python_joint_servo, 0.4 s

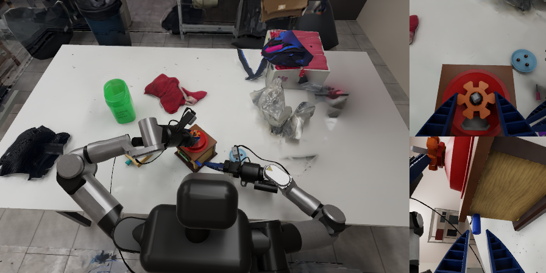R joints -25 -69 33 -120 34 -30 80, 340 -16 102, 24 96 -13, 19 -18 -96, 23. L joints -103 77 -69 -119 -92 -55 -126, 445 48 188, 53 -47 -71, -64 -77 4, 50. Camera -130 -32 1051, 55 3 -83, 5 -100 0
right.servo_j([-0.432, -1.198, 0.574, -2.086, 0.597, -0.527, 1.395])
right.gripper.move(0.023)
left.servo_j([-1.789, 1.347, -1.200, -2.076, -1.607, -0.958, -2.206])
left.gripper.move(0.050)

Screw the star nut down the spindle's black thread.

left.servo_j([-1.732, 1.365, -1.173, -2.006, -1.462, -0.905, -1.929])
left.gripper.move(0.009)
